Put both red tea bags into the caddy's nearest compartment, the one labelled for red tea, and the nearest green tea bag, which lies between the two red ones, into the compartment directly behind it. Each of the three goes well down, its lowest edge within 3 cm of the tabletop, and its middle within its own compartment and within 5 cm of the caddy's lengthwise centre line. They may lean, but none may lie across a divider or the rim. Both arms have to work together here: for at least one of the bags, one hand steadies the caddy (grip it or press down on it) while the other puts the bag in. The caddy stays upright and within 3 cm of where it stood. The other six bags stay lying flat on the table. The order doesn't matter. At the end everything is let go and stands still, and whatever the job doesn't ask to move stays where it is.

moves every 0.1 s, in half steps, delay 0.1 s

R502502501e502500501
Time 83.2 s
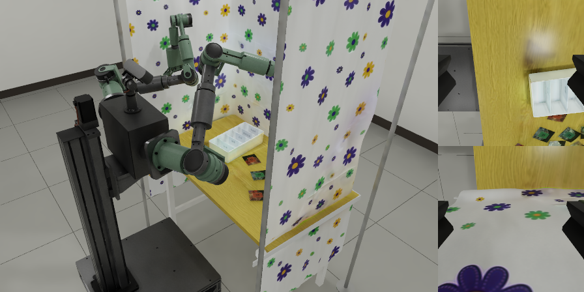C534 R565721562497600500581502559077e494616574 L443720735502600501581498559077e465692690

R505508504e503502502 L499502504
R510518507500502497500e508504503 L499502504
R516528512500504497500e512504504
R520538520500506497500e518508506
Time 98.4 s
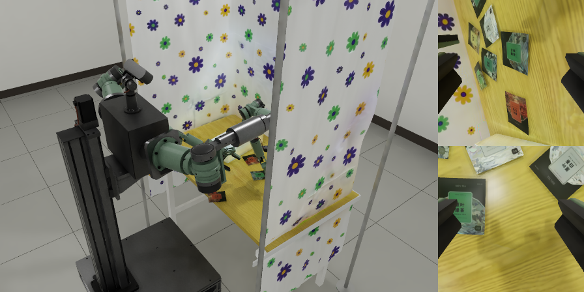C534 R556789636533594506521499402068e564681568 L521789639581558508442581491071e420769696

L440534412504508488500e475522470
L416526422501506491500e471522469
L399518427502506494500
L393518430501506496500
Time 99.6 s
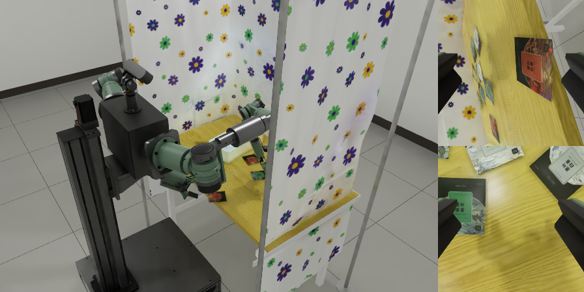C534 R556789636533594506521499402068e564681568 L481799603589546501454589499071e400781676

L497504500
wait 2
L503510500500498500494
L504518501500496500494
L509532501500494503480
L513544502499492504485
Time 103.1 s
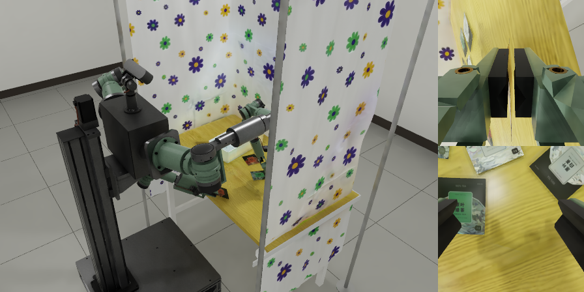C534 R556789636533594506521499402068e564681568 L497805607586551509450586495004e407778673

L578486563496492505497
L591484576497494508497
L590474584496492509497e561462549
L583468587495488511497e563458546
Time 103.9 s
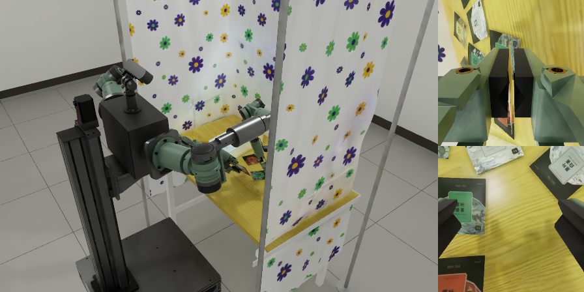C534 R556789636533594506521499402068e564681568 L527792642573566519437575479003e428764688

L512428603488476526498e571424541
L506426601490476525498
L481444595488474526498
L461454588488474526498
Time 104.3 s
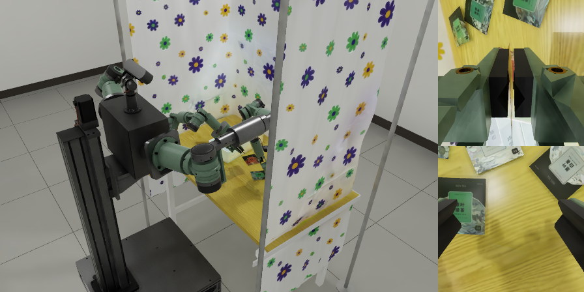C534 R556789636533594506521499402068e564681568 L527778664554581524429559461003e440751695

L437470580488474526498e521460540
L419482575487474528498e510472541
R500504510 L423490563491478526498
R499508519 L433494548493480520498
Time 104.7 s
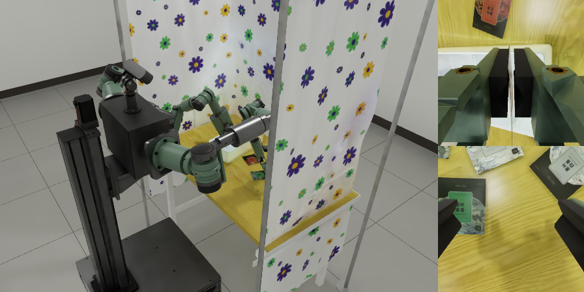C534 R557789636533594506521499402068e563682569 L513773681530592524428539442003e444744701

R495518541502502501500 L454498533493488513498
R493526557500504500500 L472498522496492509498e497490525
R492530559500504500500 L486498509499496504498e502484524
R491528560500504500500 L498498503
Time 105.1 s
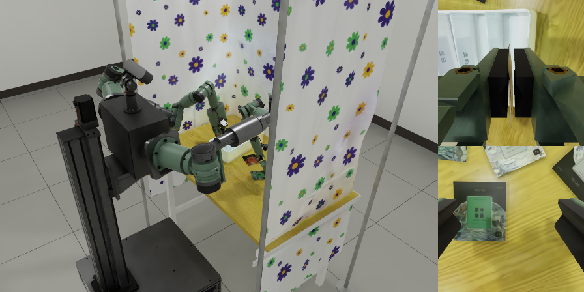C534 R556792646533594506519500402068e558686574 L504773687519595523430530435004e444743705

R494520543
R495514528
R498508513 Le501492513
Le501492513
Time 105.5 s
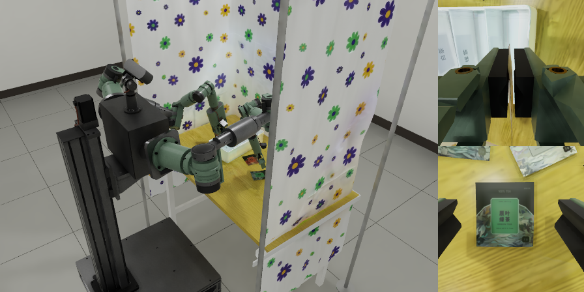C534 R556796654534594506517500401068e552691581 L504773688519595523430530435004e444742706

hold
hold
hold
hold
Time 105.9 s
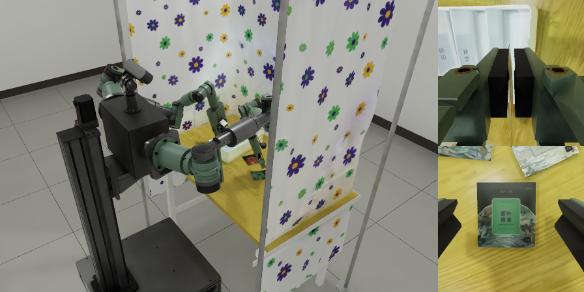C534 R556796654534594506517500401068e552691581 L504773688519595523430530435004e443742707

R506506502500502500496 L502508501
R512512504 L503518502
R523526506500500500484 L507540507
R533538509500500500486 L511560513
R539544511500500500477 L512570514
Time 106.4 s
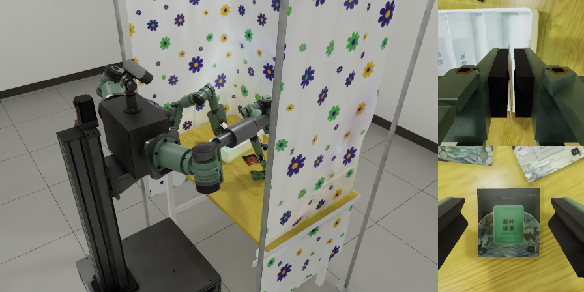C534 R559800656533594506517500401055e551694581 L505779688520595523430530435004e441744708

R538544513500500500486 L514574515
R530542509500500500482 L511564515
R526538509500500500492 L509554514
R514530505500500500495 L507534507
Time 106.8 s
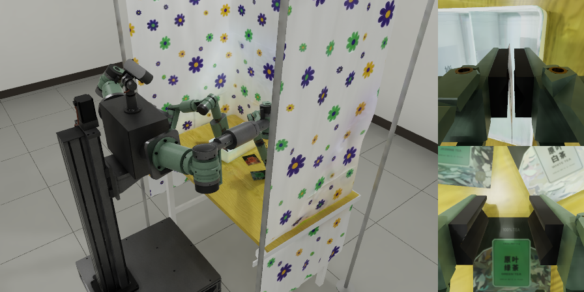C534 R567809658534594506517500401029e550701582 L508793691520595523430530435004e437749710

R503524500 L502518504
R491516499 L502508501500500500514
R485510497500498500500 L500502500500500500514e501492513
R477504498500492500500 L500502500500500500512e501490513
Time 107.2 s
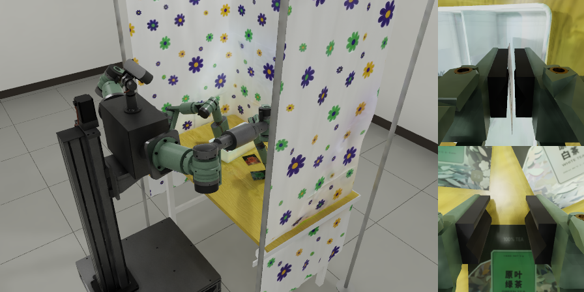C534 R567814658533594506517500402026e549704583 L509797692519595523430530435009e435750711

R471502499500490500500
R465500497500488500500
R461500496500484500500
R461500496500484500500
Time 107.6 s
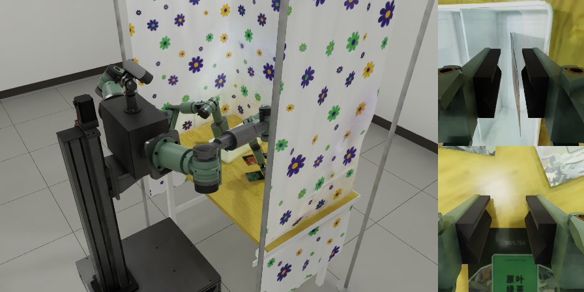C534 R560814658533594509526500403026e549703582 L509797693519595523430530435016e435749712

R459500495500484500500
R457498494500484500500
R460498494500484500500
R460500491499484502500
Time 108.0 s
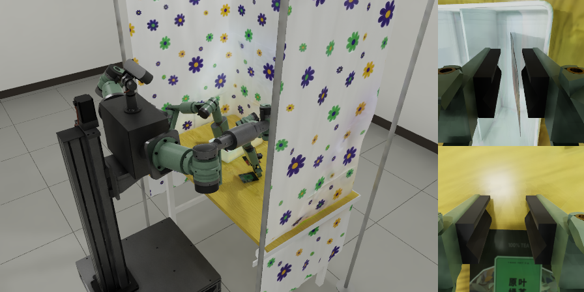C534 R551814657532594513537500407026e551702581 L509797693519595523430530435016e435749712

R461500489500482500500 Le500492510
R462500487500484500500 Le502492511
R461500486499484502500
R461500486499484502500
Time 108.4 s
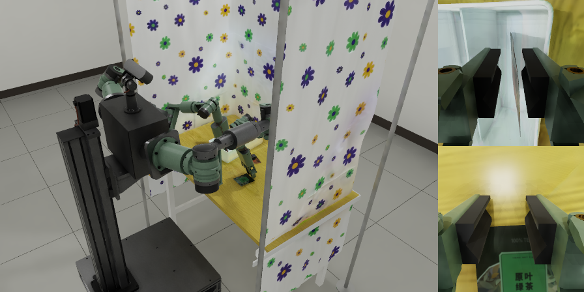C534 R542814654529594516548500413026e552700580 L509797693519595523431530435016e435748713

R462500485500484500500
R461500482500484500500
R462500480500486500500
R464498481499486502500
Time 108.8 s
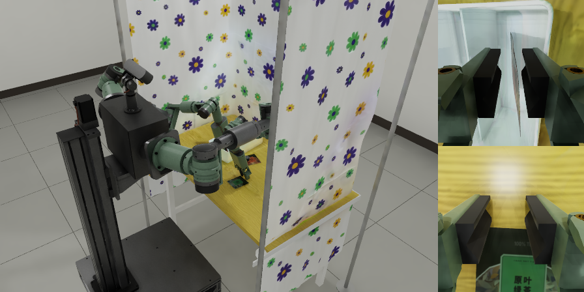C534 R533814651527594519559500419026e553699580 L509797693519595523430530435016e435748713

R462500480499484502500
R465500477500486500500
R468498477500486500500
R468500477499486502500
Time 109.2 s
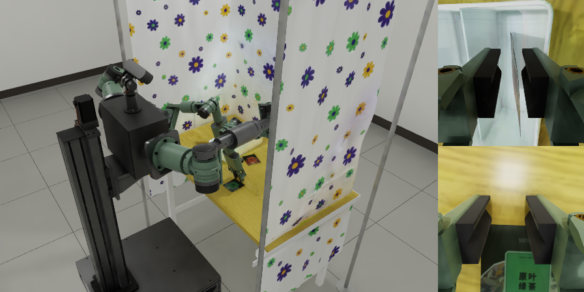C534 R525814646524595522567500426026e553698579 L509797693519595523430530435016e435748713

R468500477500488500500
R469500475500488500500
R468500472499488502500
R468500472500488500500
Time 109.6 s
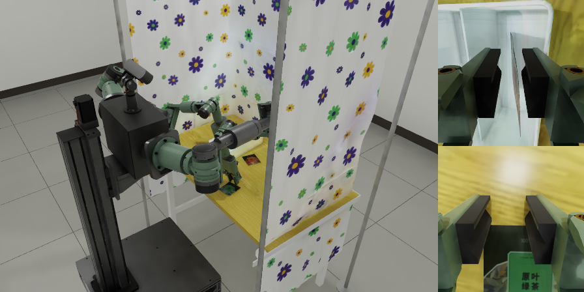C534 R518815640521595524574500433026e554697579 L509797693519595523430530435016e435748713

R468500472500488500500 Le501492508
R471498472500490500500 Le501492508
R472498470500490500500
R472500470497490500500
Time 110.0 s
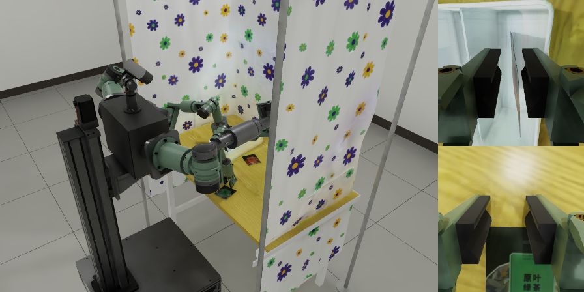C534 R511814634519595525579501439026e554696579 L509797693519595523431530435016e436747714

R473500468497490500500
R477500471500492500500
R479500475500492500500
R482500477500492500500
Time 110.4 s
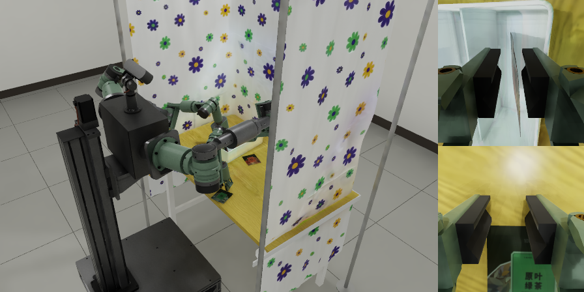C534 R506814628517595525584500445026e554696579 L509797693519595523431530435016e436747714

R484500481
R491500489500496500500
R494500491
R498500496
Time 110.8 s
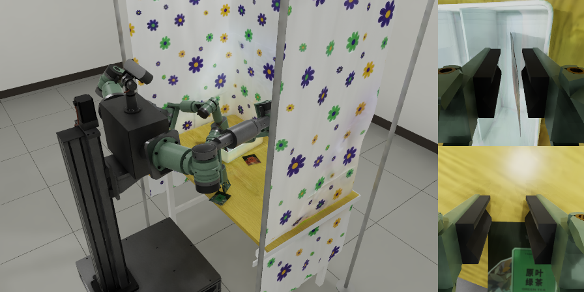C534 R503814624516595526585500448026e553696580 L509797693519595523430530435016e436747714

hold
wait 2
R500492500
R500484500
R518468503500506500500
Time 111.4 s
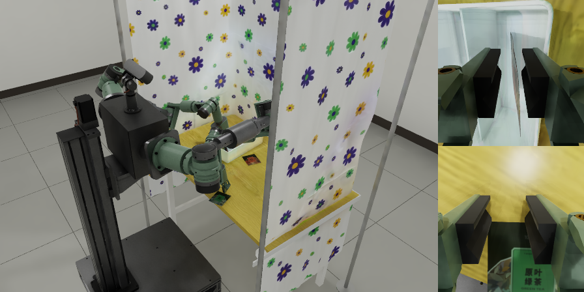C534 R503814624516595526586500449026e554694579 L509797693519595523430530435016e436747714

R533456509501514498500
R564454517501528498512
R588454522501538498512
R608454524501546498520 L497490498
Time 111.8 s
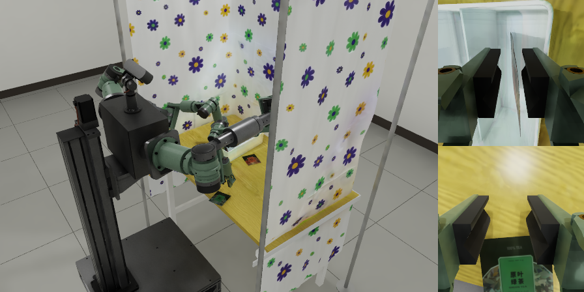C534 R513805626520595524577500436032e557688576 L509797693519595523430530435016e436747714

R616456527501550498513 L496480495
R621456528502552497519 L499464487500502497500
R619456527501552498513 L504450478501504496500
R606462524501546498517 L526448460505512489508
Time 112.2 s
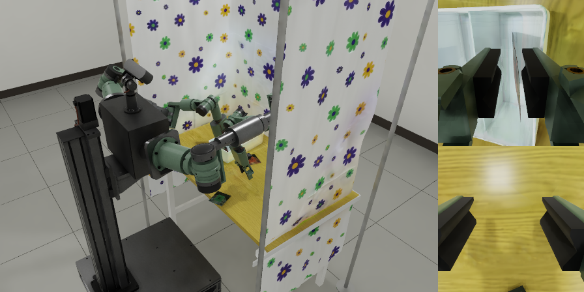C534 R538795632529594515547500412053e562682570 L508791691521595523430531436016e437745714

R594466521501540498512 L547448445507518480508
R564476514500528500511 L567464428510524473517
R540484509500518500506 L582480416513530468513
R516494504500508500500 L566498405513534465518
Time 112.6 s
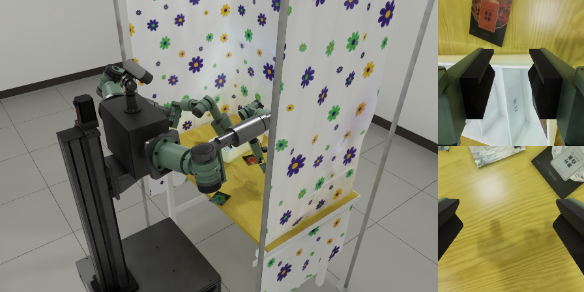C534 R555789635533594507523500403067e564681568 L520782678540588524428547448030e441743709

L545512397514534463511
L515532387513534465515
L492544381513534465510
L470548385512530469513
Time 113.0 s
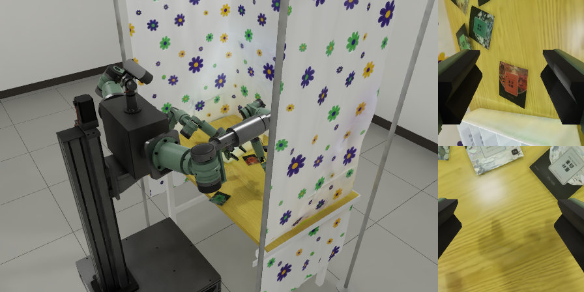C534 R557788636533594507520500402068e564680568 L528786654568571519434570473048e438750704

L455544388513528472509
L437536400511522478510
L422528409507516483506
L408520419504512488507
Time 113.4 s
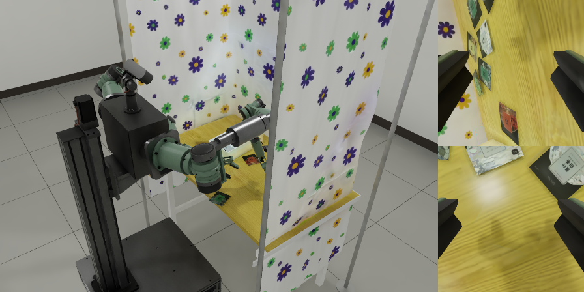C534 R557788636533594507520500402068e564680568 L517794631583555510446584491060e430760697

L395516427503508492505
L394514428502506494506e449548444
L395514430502506494505e444546440
L410514440502506494505
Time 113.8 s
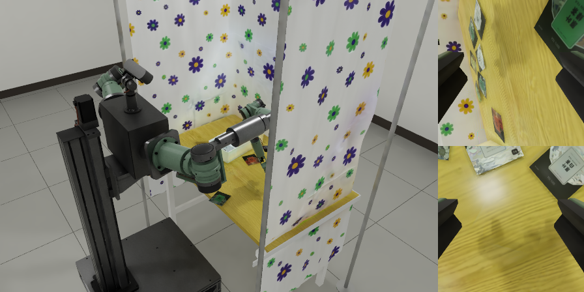C534 R557788636533594507520500402068e564680568 L495797615587549506451587496065e421770686

L424510448501504496500
L449506465
L468502479501502498500
L487500491
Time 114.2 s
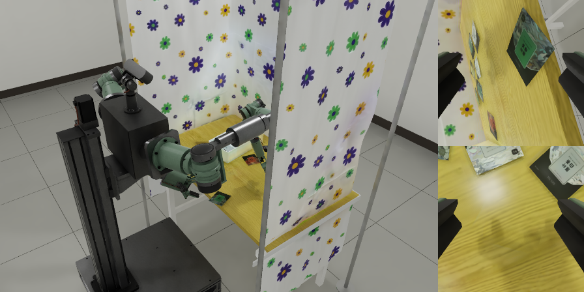C534 R557788636533594507520500402068e564680568 L481799605588547503453588498068e414775677

Le486508499
Le487506501
hold
hold
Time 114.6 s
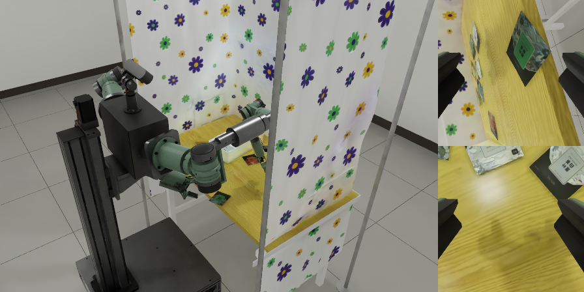C534 R557788636533594507520500402068e564680568 L480799604589546503454589498068e413776677

hold
L503508502500510500496
L505516504500518503500
L511532508500534503483
L516546509500548503485
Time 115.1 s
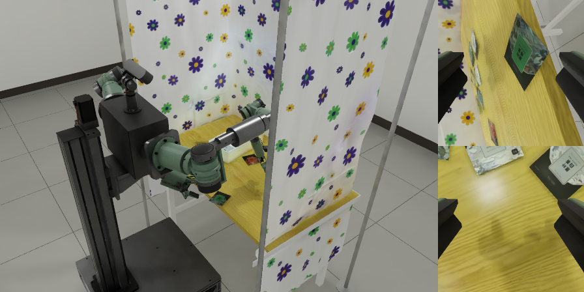C534 R557788636533594507520500402068e564680568 L481802604588547493453588503062e414774685

L522548514502546504481e523450635
L526544512503540502492e521446611
L529538501502524501493
L537528493500510500500
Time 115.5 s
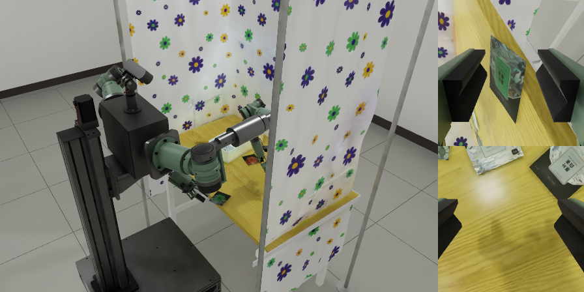C534 R557788636533594507520500402068e564680568 L486812605581549467455587519038e419764710

L527518490
L517510493
L508506496500500500472
L503502500500500500472
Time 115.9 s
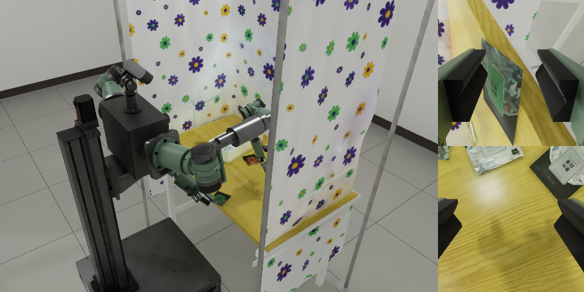C534 R557788636533594507520500402068e564680568 L490816603579549464455587520032e422762711

L501500498500500500483
hold
hold
hold
